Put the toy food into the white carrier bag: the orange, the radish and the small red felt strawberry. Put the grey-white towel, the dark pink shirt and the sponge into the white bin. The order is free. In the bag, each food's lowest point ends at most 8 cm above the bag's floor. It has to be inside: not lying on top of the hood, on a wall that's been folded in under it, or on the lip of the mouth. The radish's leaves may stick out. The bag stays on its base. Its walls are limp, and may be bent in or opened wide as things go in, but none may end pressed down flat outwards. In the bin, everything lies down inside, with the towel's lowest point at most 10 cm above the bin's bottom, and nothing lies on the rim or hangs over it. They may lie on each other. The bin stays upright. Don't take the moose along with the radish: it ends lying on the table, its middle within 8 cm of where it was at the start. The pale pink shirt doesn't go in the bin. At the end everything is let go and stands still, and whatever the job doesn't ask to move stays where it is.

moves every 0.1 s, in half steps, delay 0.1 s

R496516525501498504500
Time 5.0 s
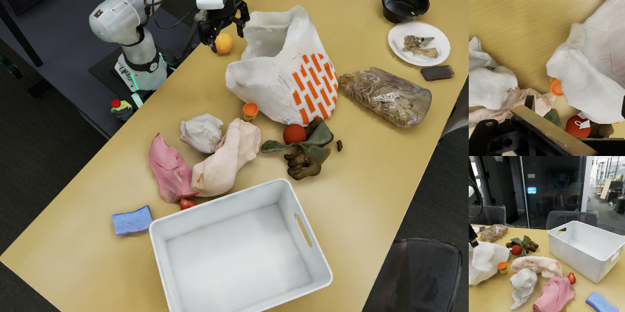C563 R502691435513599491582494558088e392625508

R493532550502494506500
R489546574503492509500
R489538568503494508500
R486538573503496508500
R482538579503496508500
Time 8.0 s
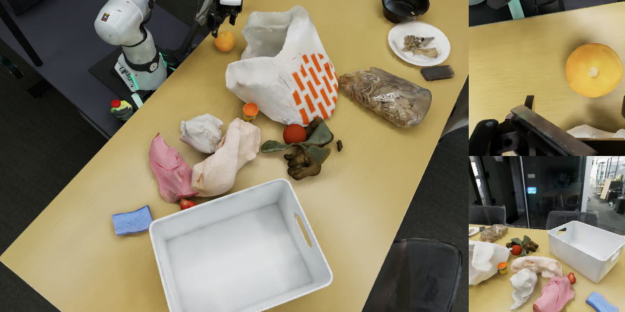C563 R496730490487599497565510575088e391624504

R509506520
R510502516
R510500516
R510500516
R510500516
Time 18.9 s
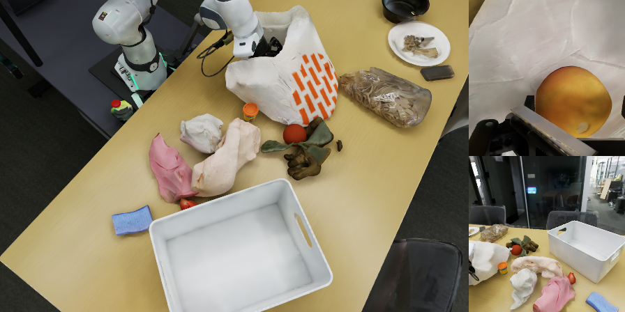C563 R539747458543590494580465549088e432615482

hold
hold
hold
hold
hold
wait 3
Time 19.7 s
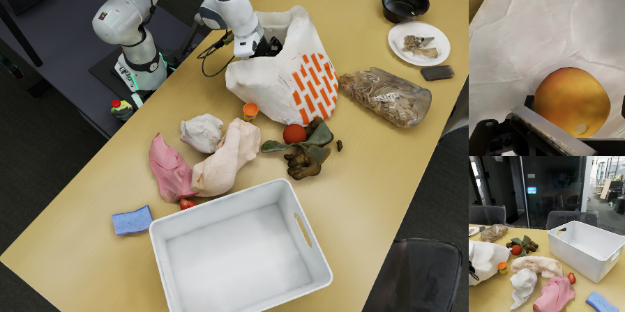C563 R539747458543590494580465550088e432615482

hold
hold
hold
hold
R465468509505504509500
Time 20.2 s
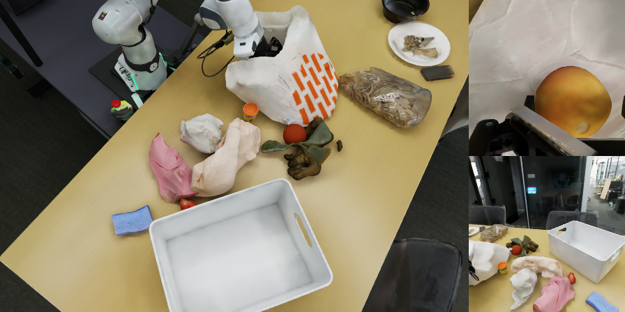C563 R539747458543590494580465549088e429615484

R433436514508508516500
R401408519508504521500
R379384519503500520500
R359382511499494520500
R384416504496496512500
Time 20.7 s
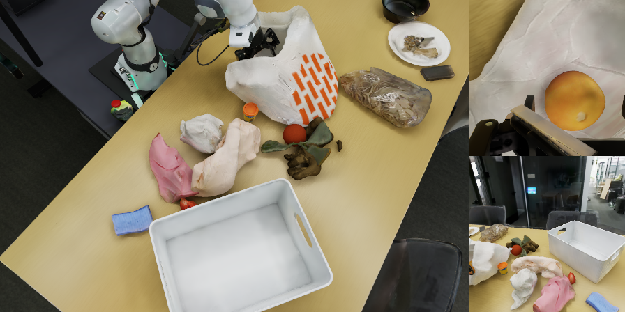C563 R528734461532595499584473547088e413617494

R380424493496492512500
R389442483498490511500
R392446473500488511500
R401446468501486508500
R426462478501486504500
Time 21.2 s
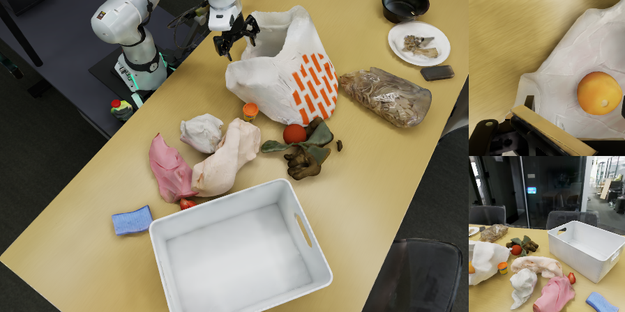C563 R510722457524597497584481550088e391626508

R432468472501484504500
R433472463502482506500e470530530
R428472450503482508500e481524528
R446478462504484505500
R452478456504484505500
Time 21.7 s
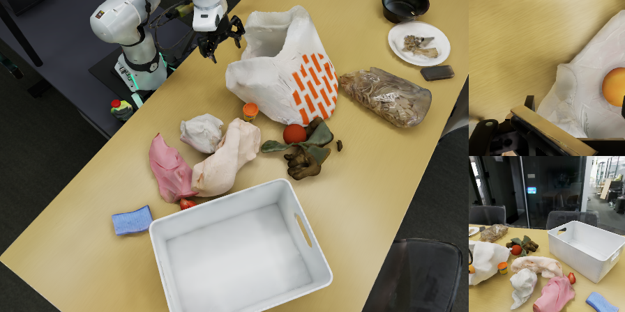C563 R498717448520598497583485554088e385631513

R456478450505482507500
R453476436505480509500
R466480453507482506500
R472486446507482508500
R476490441507480508500
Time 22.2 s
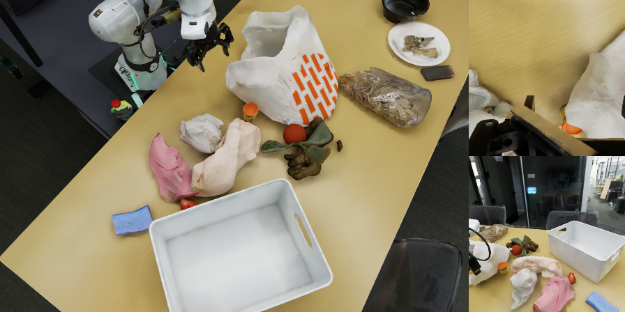C563 R490714437516599496581489558088e387630514

R473492427508480510500
R481496443509482507500
R484498438510482509500
R485500431510482509500
R483500419509480512500
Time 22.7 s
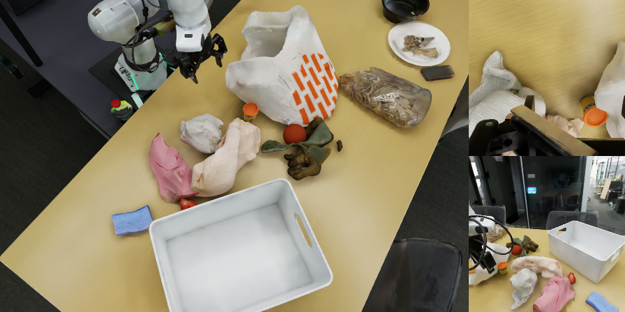C563 R486713424511599496577494563088e393626510

R490502438510484509500
R491504433510482509500
R491504429508482510500
R488504421508480510500
R493504434507484508500
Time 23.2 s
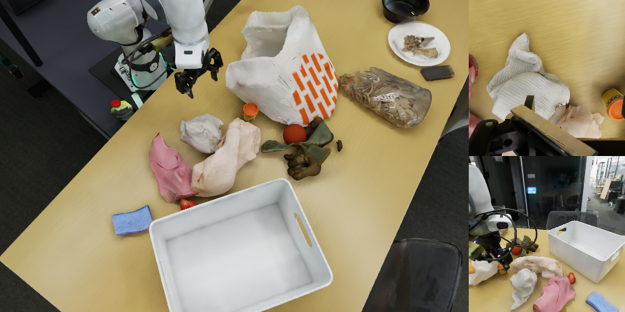C563 R482713410505600497574498567088e401620502

R495504440508484505500
R496504448508484505500
R495502453506486504500
R496502459506486504500
R496502465506488504500
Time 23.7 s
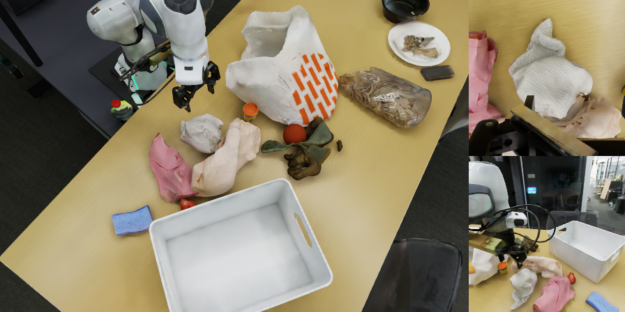C563 R481713400502600497571501570088e407617494

R499502473508488504500
R498502477507488502500
R497502480507488502500
R495502481507490502500
R495500481507490502500
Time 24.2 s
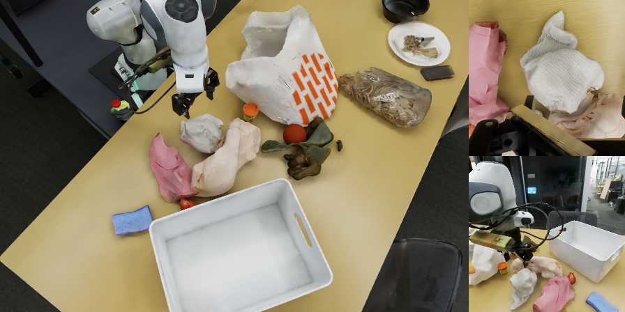C563 R480714396500600497570502572088e410616491

R497500486507490502500
R497500492507490502500
R499502498507490502500
R498502501506492500500
R499500503506492500500
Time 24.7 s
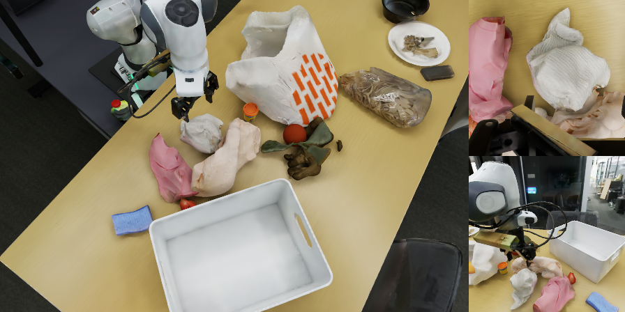C563 R480714394499600498569502572088e411616489

R499500503506492500500
R501500502506492500500
R503500503504496499500
R508502504
R508500505
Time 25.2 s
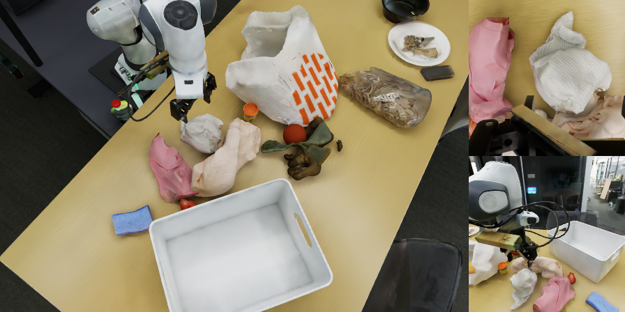C563 R479714393499600499567501575088e412615488

R508500505
R506500504
R503500503
hold
hold
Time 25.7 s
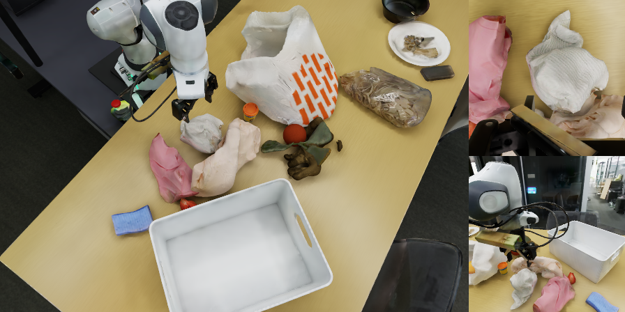C563 R480714394499600500566500575088e412615487

hold
R496528495
R493558488
R489584483
R491602482
R493608488
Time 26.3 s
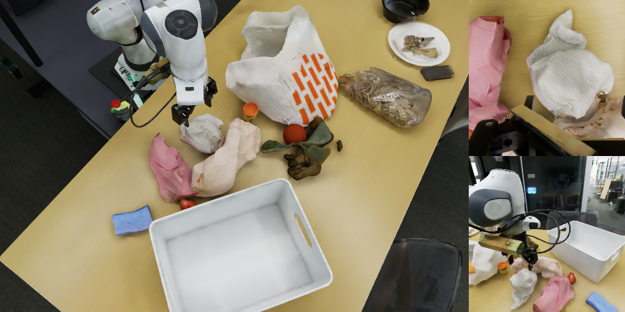C563 R479722393499600501567499574088e414615484

R497608491
R498606494
R498574494496498499460
R497546497496498499460
R498520494495498498460
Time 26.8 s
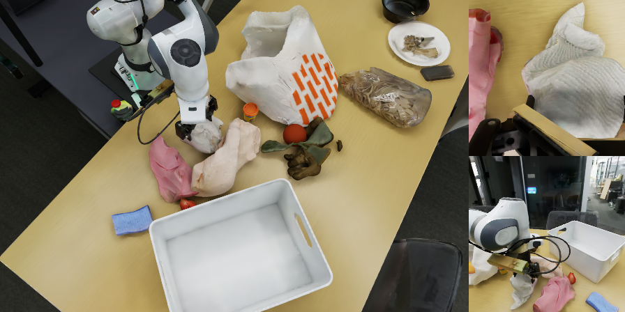C563 R479738392498600502567499574076e419615477

R498506494495498498460
R497502497495498498460
R497502497495498498460
R495504498495498498460
R494502500497498499463
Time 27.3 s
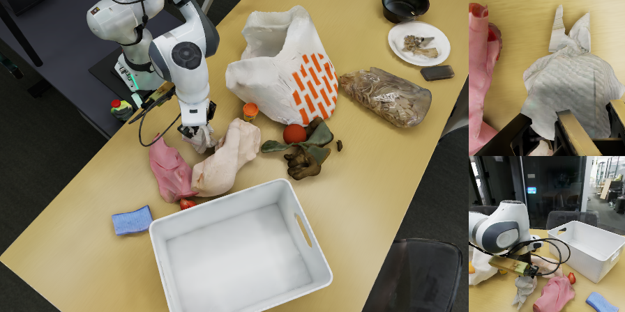C563 R479739391499600501567500574030e420615476

R494500500498498501470
R494496500498500501472
R496494499498500501473
R496496499498500501473
R497498499500500500473
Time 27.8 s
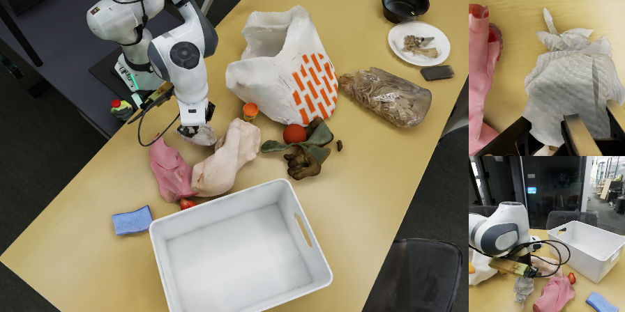C563 R478739391500600500567500575026e420615477

hold
hold
hold
hold
R501454502
R501408502
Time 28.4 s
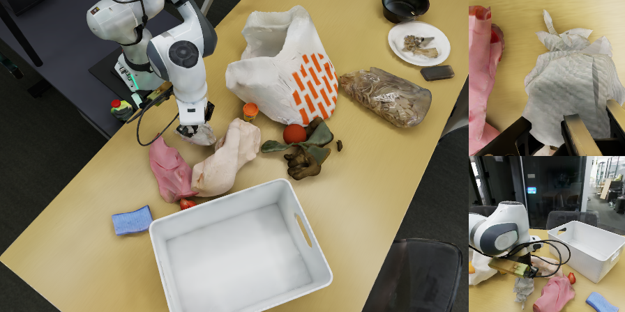C563 R478738391500600500567500575026e418615479

R501362497
R502334493498500501490
R506330476497498499490
R510338462496498499490
R508392469
